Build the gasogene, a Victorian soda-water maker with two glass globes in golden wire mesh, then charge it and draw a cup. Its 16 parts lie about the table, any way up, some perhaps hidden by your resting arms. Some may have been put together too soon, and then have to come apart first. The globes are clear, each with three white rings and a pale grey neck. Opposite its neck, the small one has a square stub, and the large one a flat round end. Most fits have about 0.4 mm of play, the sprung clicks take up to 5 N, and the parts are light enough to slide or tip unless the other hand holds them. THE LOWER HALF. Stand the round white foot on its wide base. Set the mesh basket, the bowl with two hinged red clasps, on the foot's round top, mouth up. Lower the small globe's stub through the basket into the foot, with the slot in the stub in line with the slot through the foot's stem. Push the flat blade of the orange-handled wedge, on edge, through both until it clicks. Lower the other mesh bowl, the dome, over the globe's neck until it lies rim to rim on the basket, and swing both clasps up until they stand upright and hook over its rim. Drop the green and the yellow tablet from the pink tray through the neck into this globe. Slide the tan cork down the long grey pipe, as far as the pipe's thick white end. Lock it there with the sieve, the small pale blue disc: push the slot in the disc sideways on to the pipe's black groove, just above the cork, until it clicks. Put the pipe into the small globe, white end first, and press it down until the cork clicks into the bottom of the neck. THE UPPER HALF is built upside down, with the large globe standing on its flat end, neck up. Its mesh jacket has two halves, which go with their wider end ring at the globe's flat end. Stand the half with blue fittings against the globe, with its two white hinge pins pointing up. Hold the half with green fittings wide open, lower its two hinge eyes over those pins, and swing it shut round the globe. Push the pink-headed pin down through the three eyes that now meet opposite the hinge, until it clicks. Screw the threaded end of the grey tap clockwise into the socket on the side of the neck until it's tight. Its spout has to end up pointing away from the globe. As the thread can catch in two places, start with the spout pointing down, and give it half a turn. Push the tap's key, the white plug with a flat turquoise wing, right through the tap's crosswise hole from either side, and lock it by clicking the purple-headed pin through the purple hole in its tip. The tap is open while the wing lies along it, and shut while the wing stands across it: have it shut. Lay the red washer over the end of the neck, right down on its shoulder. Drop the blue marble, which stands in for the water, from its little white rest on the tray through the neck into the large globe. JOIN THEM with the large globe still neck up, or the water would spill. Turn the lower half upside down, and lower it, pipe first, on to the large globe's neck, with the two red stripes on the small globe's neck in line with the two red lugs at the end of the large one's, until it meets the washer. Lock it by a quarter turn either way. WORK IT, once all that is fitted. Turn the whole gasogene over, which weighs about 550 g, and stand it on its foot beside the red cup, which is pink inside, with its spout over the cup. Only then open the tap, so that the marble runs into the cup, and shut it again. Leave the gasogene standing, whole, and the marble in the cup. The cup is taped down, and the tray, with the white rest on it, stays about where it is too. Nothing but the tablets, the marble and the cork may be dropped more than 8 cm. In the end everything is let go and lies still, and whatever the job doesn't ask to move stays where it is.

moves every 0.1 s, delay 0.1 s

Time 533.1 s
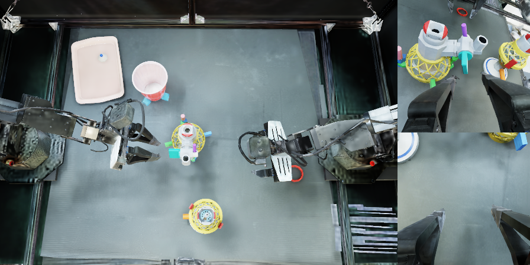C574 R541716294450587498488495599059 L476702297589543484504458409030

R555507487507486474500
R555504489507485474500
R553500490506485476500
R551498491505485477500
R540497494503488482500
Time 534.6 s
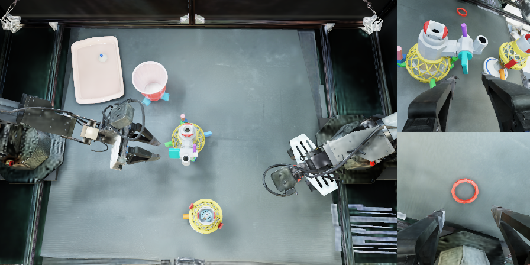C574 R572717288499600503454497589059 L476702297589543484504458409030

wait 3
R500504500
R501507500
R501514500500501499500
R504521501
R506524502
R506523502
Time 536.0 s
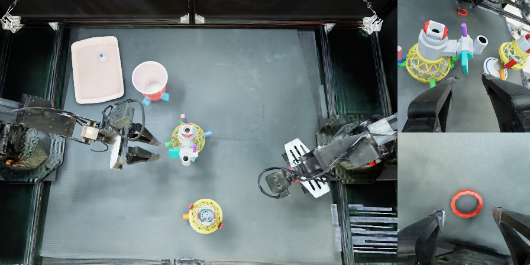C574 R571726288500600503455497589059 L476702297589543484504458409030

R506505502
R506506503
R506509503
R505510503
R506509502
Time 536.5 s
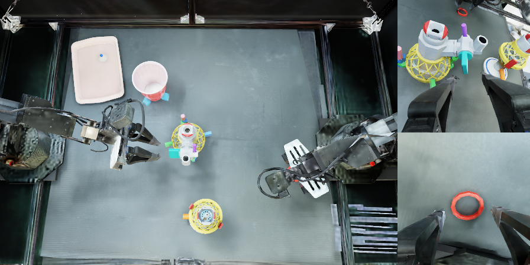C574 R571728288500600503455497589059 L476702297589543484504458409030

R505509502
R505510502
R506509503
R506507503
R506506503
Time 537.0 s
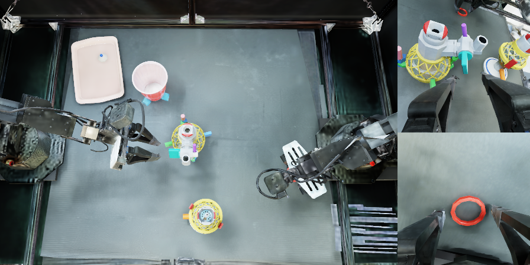C574 R571731287500600503455497589059 L476702297589543484504458409030

R506505503
R506504503
R506503503
R506503503
R506503503
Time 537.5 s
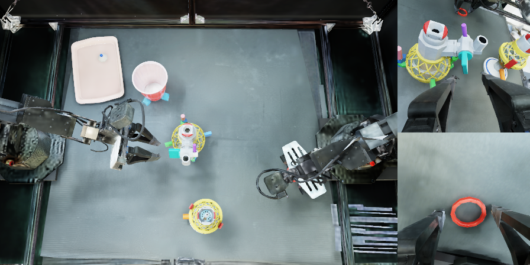C574 R572731288500600503455497589059 L476702297589543484504458409030

R504502502
R502501501
R502501501
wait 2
R501501500500501499484
R501501500500501499484
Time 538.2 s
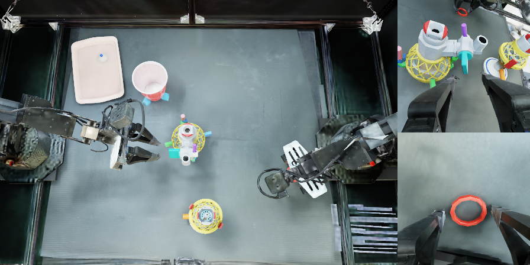C574 R572732288500600503455497590053 L476702297589543484504458409030

R500500501500500500490
R500500501500500500495
R500500501500500500495
R501501501500500500495
R501501501500500500505
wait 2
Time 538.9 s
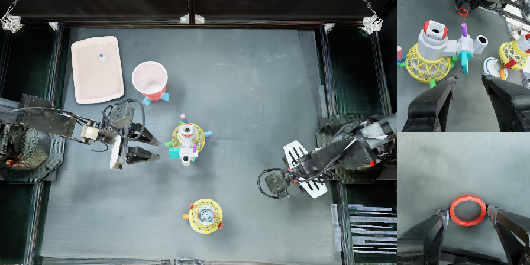C574 R572732288500600503456497590049 L476702297589543484504458409030

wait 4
R500494501
R500488501
R500479500
R497472499
R493472497
R492475497
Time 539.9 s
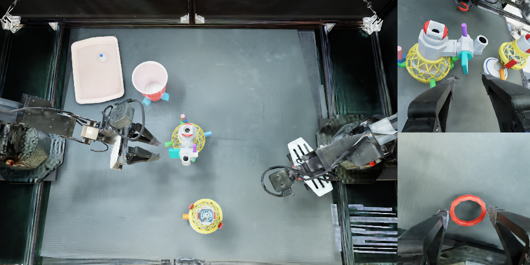C574 R575726289502600504455497589049 L476702297589543484504458409030

R493483497
R493489497
R492493496
R492494496
R492494496
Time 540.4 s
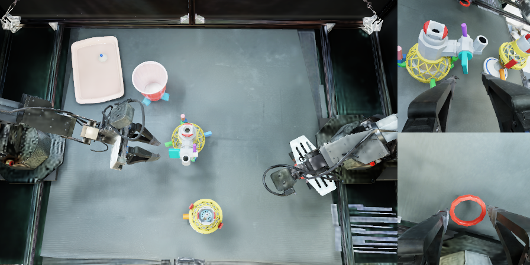C574 R575722289502600504455497589049 L476702297589543484504458409030

R493495497
R495496497
R497497498
R498499499
hold
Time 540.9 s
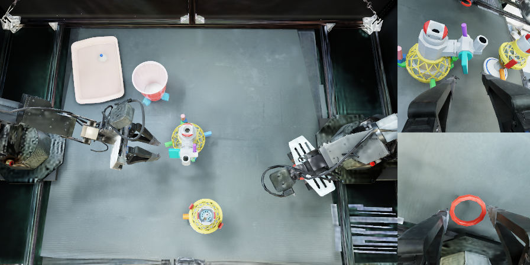C574 R573721288501600504455497589049 L476702297589543484504458409030

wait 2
R493496499500501501500 L500500503502501497500
R486491498499502502500 L501501506503501494500
R473482496499504503500 L503503512507503486500
R462475494499505503500 L505505517509504481500
R451469495499507504500 L505505522511504477500
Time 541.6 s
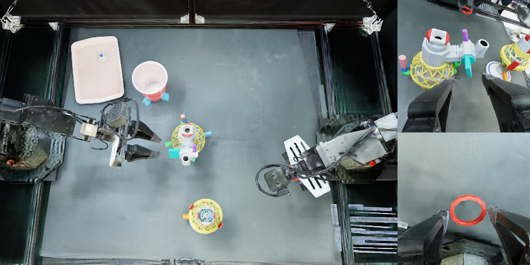C574 R566716287497600502458497591049 L478702300593533484496464407030

R444466496499508504500 L505505523512504476500
R440465499499509503500 L504505521511505476500
R438466502499510502500 L503505520510505477500
R437467507499511502500 L501504514508504482500
R436469511500512501500 L502501510506503487500
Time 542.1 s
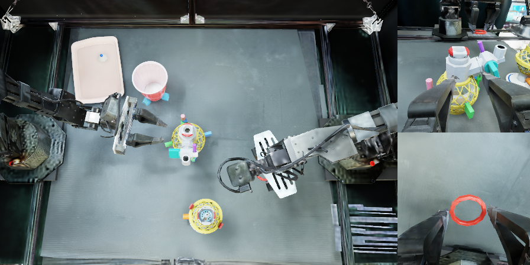C574 R541702285493600501468497595049 L481704311598503482482487403030

R439472515500512500500 L502500503503503493500
R441475518500512500500 L502500500501502497500
R447480522500511500500
R452482523500510500500
R457486526500510499500
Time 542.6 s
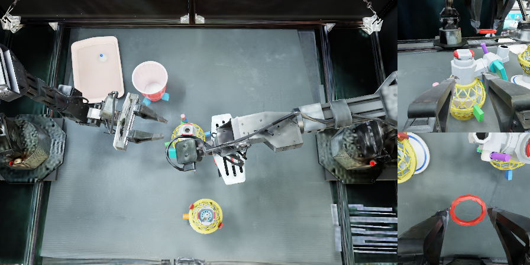C574 R513691293494600502486497599049 L481704312598495479479492403030

R460489528500511498500
R465494530500511497500
R469496532500511497500
R482497521500507498500
R492495510500504500500
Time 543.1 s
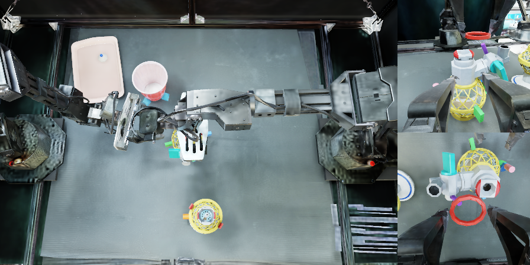C574 R499691305500600503499497600049 L482704313598495479479492403030

R498493502
R500493498
R500493498
R500493498
R495498507500503500500
R490504515500505498500
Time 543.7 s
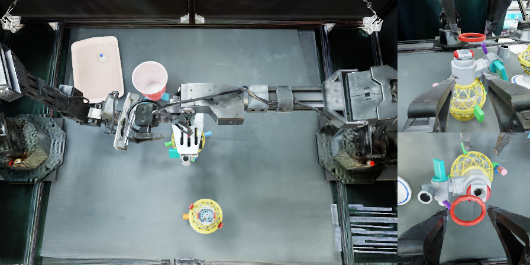C574 R497690307500600503502497600049 L482704313598495479479492403030

R491510516500504497500
R495512514500504497500
R498507508
R500503504
R500501502
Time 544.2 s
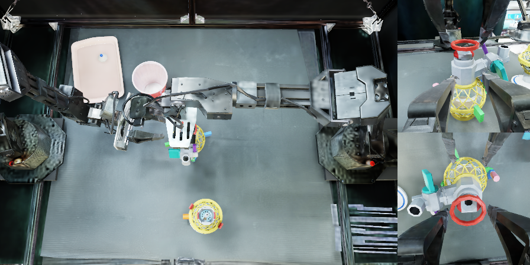C574 R495693311503600503506497600049 L482704313598495479479492403030

hold
R500501502
R500501502
R500500502
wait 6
R500503501500500501500
R499505500
R500505500
R502504500
R503504500
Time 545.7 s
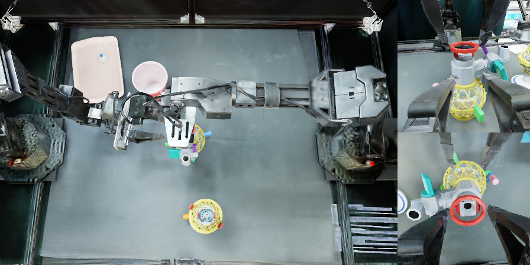C574 R494694311501600503506497600049 L482704313598495479479492403030

R503503500
R503503500
R503503500
R503502500
hold
hold
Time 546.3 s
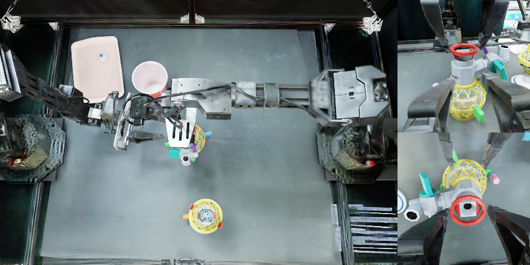C574 R495695311503600503506497600049 L482704313598495479479492403030

R500498500
R500498500
R500497500
R500498500
R500498500
R500498500
R500498500
R500498500
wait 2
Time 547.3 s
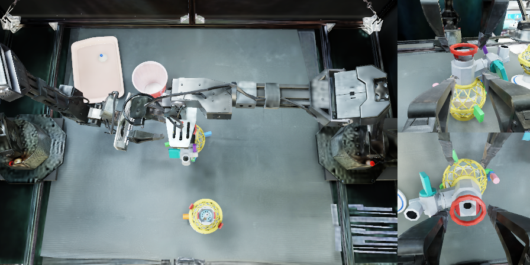C574 R495695311502600503506497600049 L482704313598495479479492403030

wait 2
R500501500
hold
R500503500
R500503500
R500504500
R500504500
R500506500
R500508500
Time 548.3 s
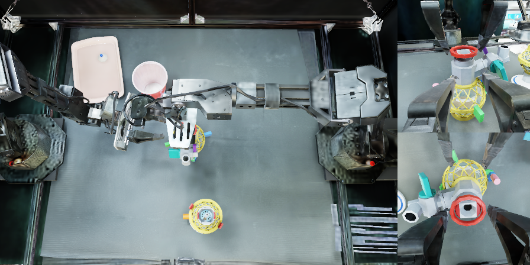C574 R495696311502600503506497600049 L482704313598495479479492403030

R500509500
R500509500
R500507500
R500506500
R500504500
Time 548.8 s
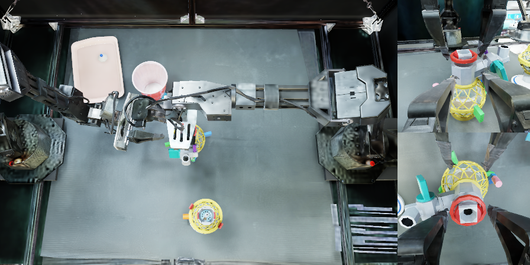C574 R495699311502600503506497600049 L482704313598495479479492403030

R500503500
R500503500
R500503500
R500503500
R500503500
R500502500
R500503500
R500502500
R500502500
R500502500
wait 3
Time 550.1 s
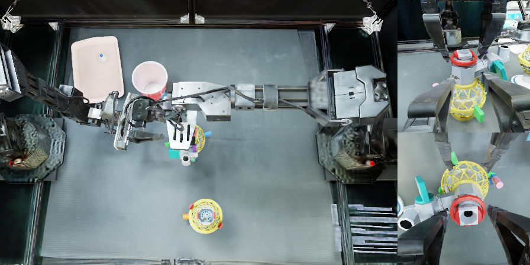C574 R495700311502600503506497600049 L482704313598495479479492403030

hold
R500500500500500500514
R500500500500500500507
hold
hold
R500496499
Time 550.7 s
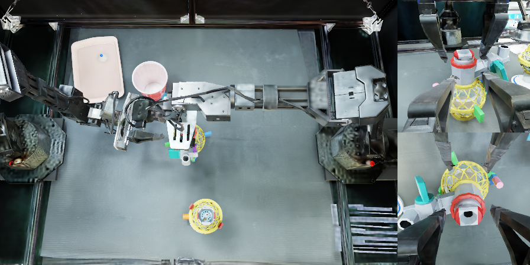C574 R495700311502600503506497600056 L482704313598495479479492403030

R500492500
R499480500
R498469500
R497466500
R497466500
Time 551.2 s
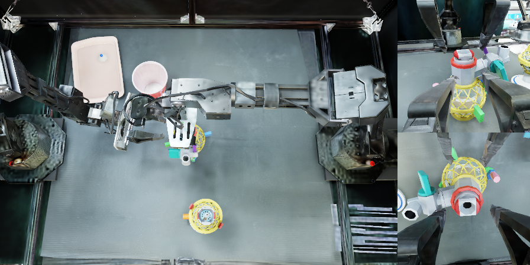C574 R495693311504600503506497600056 L482704313598495479479492403030

R498477499
R498487499
R498493499
R498494499
R498495499
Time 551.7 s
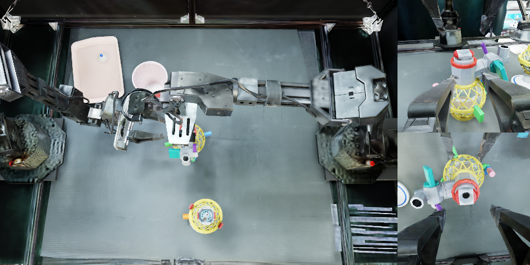C574 R495688311504600503506497600056 L482704313598495479479492403030

R498495499
R498495500
R499496500
R500498499
R500498499
R500498500
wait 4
R500499500500495500490 L495494503501499503500
R500499500500490500490 L490488506501498507500
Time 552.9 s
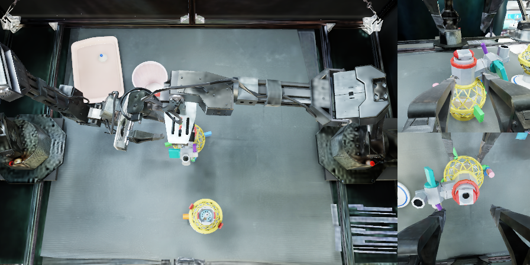C574 R495688311503600503504497600052 L482704312598496479479493403030

R500499500500480500494 L477475512503496514500
R500499500500473500500 L468466519504494520500
R500499499499468500500 L464463527506491522500
R500498498499465500500 L466466532507489522500
R500498498500478500500 L479478526507491514500
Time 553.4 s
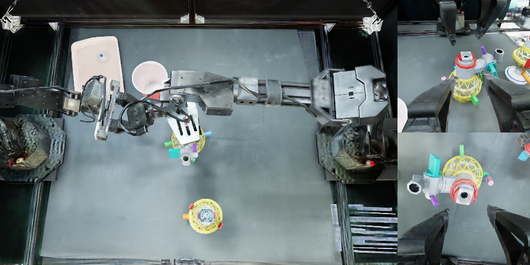C574 R494688312502600503462498593047 L468691317596524484487487402030

R500498497500477500500 L491483539509487508500
R501498497499470500500 L497486549508483506500
R501498496499464500500 L499488565507476505500
R501499496499463500500 L500491574507473503500
R502499497499462500500 L495497578505471505500
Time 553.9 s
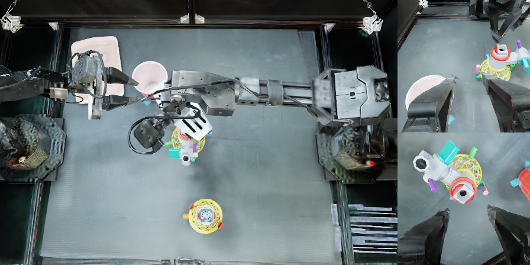C574 R494687312500600504428497569047 L464687335593535509510497401030

R502501496499461499500 L489502579503469506500
R503502496499462499500 L481507577501468509500
R503503496499463498500 L474512574499468511500
R503503495499471498500 L466517569496469514500
R503503496499479498500 L460521565493470516500
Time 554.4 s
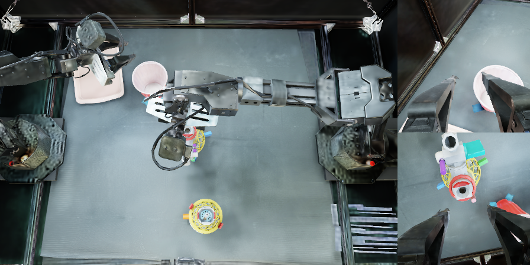C574 R493685312497600502401496512047 L453691368571549551556505417030

R503503496500489499500 L458523551491473516500
R504504496500496498500 L467518532489481511500
R504505496 L464523528486480512500
R504505496 L458530521479478514500
R503505496 L451536516474477518500
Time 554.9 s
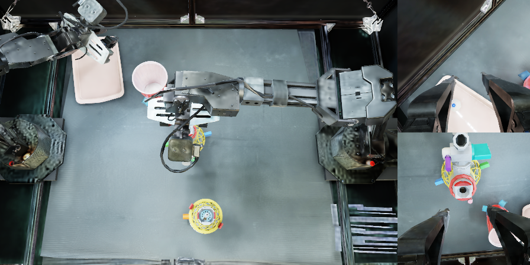C574 R493685312496600502400496504047 L437701380542570558575509435030

R503505496 L457535502470482515500
R503504496 L464533491467485512500
R502503498 L477522489473490506500
R501502499 L486514490480493503500
L495504496490496501500
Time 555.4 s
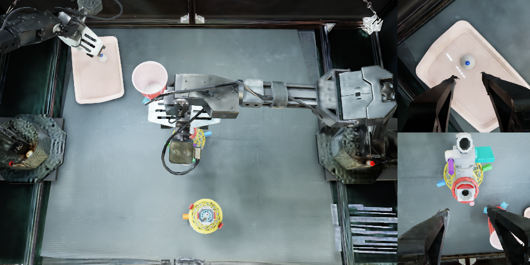C574 R494686311498600502400498503047 L421716376515596525587500450030

L499499501496498500500
L500497504
L500497504
L500497505
L499497505
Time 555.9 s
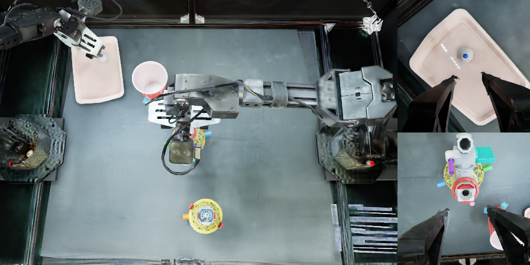C574 R494686311498600502400498503047 L421716375515597521587498451030

L499497505
L499498503
hold
hold
hold
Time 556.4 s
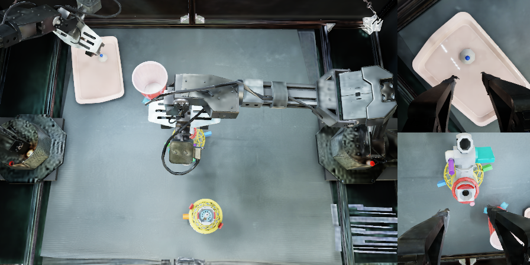C574 R494686311498600502400498503047 L420715376515596522588498452030

R500504501
R500507501
R500513501
R500517501499500501500
R500513501
R500511501
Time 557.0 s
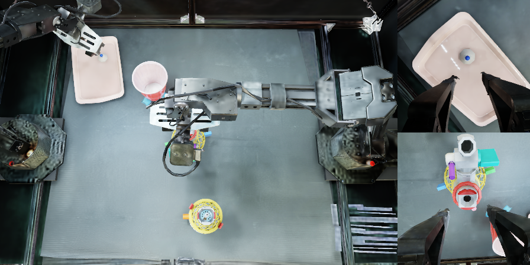C574 R494691311499600502400499503047 L420716376515596522588498452030

R499509502
R499508502
R499505502
R500506502
R499506502
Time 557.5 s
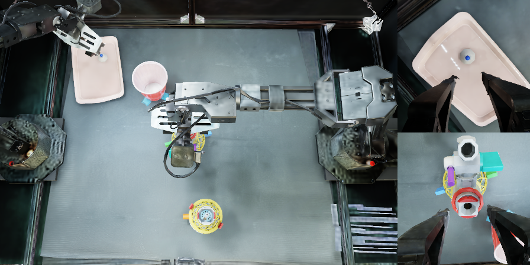C574 R495696310498600501400498503047 L420716376515596522588498452030

R499507502
R499504502
R500504502
R499502502
hold
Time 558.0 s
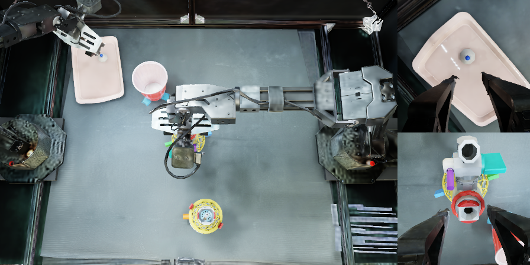C574 R495698310498600501400498503047 L420716376515596522588498452030

hold
R499500502
R499500502
hold
hold
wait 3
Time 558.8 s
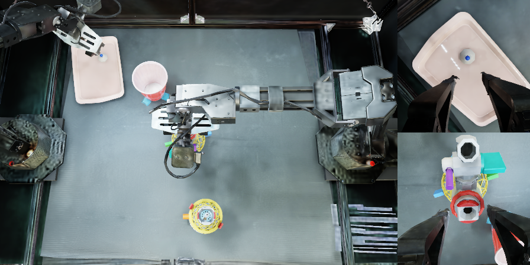C574 R494698311498600501400498503047 L420716376515596522588498452030

hold
hold
R500499500500499500460
R500499500500499500460
R500500500500500500467
R500500500500500500472
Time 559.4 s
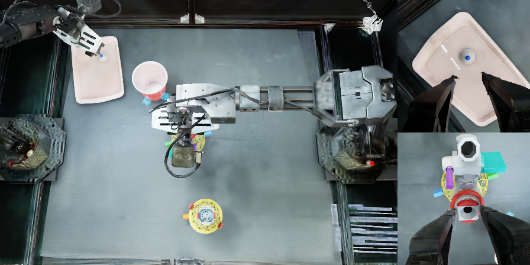C574 R494698311498600501400498502029 L420716376515596522588498452030

R500500500500500500472
R500499500500500500472
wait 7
R500500500500505500490
R500500500500510500490
R500499500501520500490
R500499500501528500490
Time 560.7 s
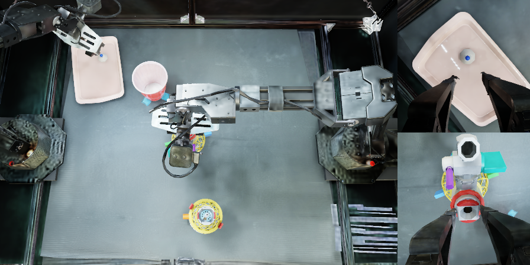C574 R495698311498600501401498515029 L420716376515596522588498452030

R499499500501533500490
R498500500501535501490
R497500501501536501490
R497500501501536501490
R497500502501537501490
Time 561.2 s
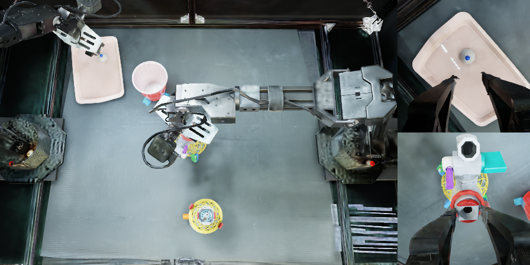C574 R496698310500600502424499565029 L420716376515596522588498452030

R497500502501537501490
R497500503501535501490
R496500503501534501490
R496500503501526501490
R496500503501519501490
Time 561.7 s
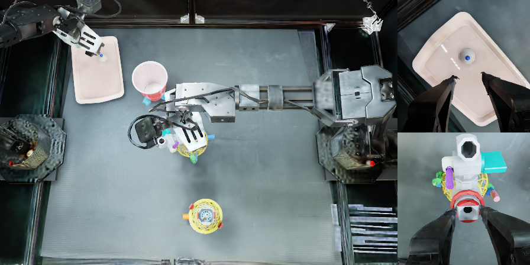C574 R496698310502600502468498595029 L420716376515596522588498452030

R496500503501510501490
R496500503501504501490
R496500503
R496500503
R496500503
R496500503
R497500503
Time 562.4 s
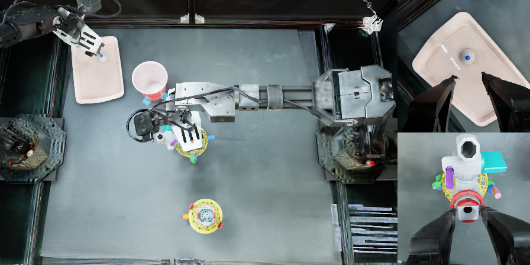C574 R496698310502600503476498597029 L420716376515596522588498452030

R498500501
R498500501
hold
hold
hold
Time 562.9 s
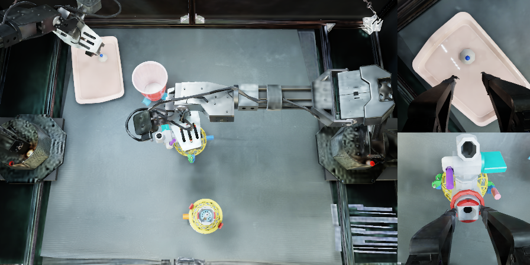C574 R496698311501600503476497597029 L420716376515596522588498452030

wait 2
R500500500500500500514
R500500500500500500512
R500500500500500500510
hold
R500495499
R500490499
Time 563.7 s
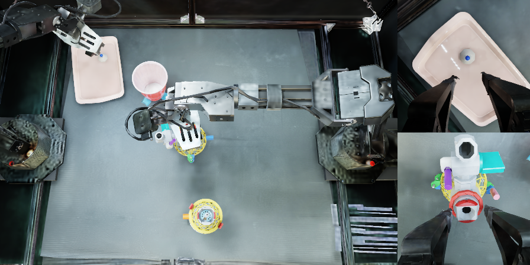C574 R495697311501600503476497597039 L420716376515596522588498452030

R501482499
R501475499
R501481499
R501490499
R501496499
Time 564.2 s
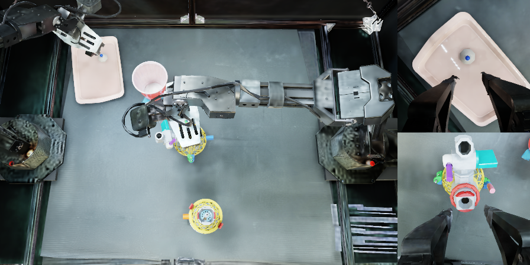C574 R495691311501600503476497597039 L420716376515596522588498452030

R501497499
R501497499
R501497499
R501497499
R501498499
R500498499
R500498499
R501498500
R500498499
R500497500
hold
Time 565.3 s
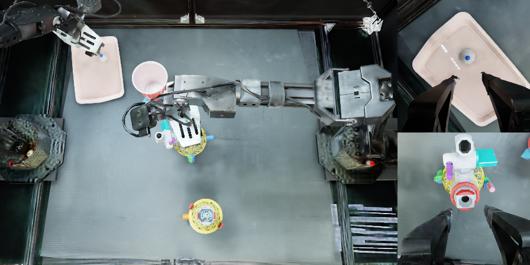C574 R496691311501600503476497597039 L420716376515596522588498452030

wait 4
L501504500
L501507501
L503514503
L503520503
L502523503
L502522502
